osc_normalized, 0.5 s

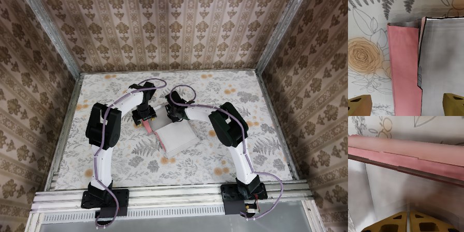R 439 8 14, 50 27 -82, -75 -35 -57, 0. L 368 140 42, -1 1 -100, 44 -90 -1, 56. Camera -146 25 935, 52 -3 -86, -5 -100 1

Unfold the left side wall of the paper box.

[0.000, 0.000, 0.000, 0.000, 0.000, 0.000, 1.00, -0.002, 0.002, -0.062, 0.000, 0.000, 0.000, -0.20]
